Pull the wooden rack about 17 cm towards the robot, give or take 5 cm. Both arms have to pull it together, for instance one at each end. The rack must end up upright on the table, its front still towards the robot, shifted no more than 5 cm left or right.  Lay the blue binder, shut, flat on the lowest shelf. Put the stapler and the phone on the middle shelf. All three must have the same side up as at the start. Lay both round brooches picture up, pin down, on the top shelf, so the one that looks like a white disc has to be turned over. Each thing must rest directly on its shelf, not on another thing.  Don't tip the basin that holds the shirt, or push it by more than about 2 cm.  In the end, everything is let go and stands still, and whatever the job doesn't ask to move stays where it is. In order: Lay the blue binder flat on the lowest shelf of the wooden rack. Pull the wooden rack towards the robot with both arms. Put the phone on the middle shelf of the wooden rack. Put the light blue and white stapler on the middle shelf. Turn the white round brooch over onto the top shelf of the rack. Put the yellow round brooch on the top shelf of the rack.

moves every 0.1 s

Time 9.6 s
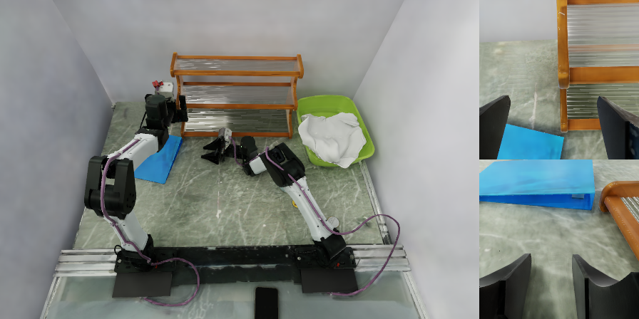C559 R467734405401492512512498599040 L438692429502530596600501498087

R501510498497500498500 L466521495484509506500
R501510498497500498500 L473523498483512505500
R501511498496500498500 L476530499481514505500
R501511498496500498500 L480531499482514504500
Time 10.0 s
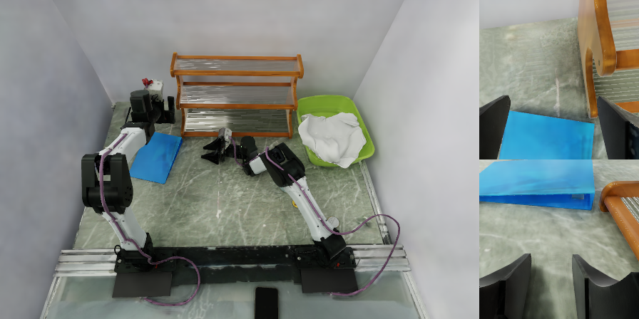C559 R467734405401492512512498599040 L428697431507542590599505490087

R501512498496500497500 L478537498480513503500
R501512498496500497500 L477540497479512501500
R501511498496500497500 L481536498481512500500
R501511498497500498500 L488541499480509500500
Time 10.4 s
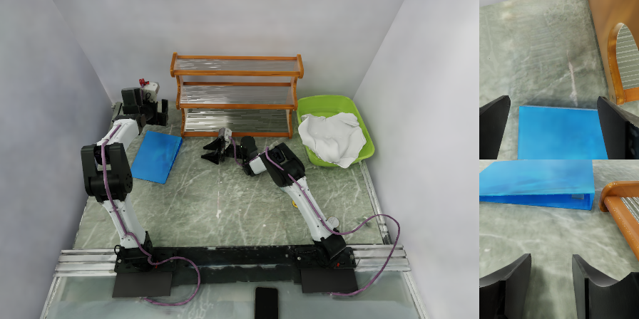C559 R467734405401492512512498599040 L420708433513557581598504481087

R501510498497500498500 L496546497479506499500
R501510498497500498500 L501546498480504499500
R501511498496500497500 L505545505484502499500
R501511498496500497500 L508542511488502499500
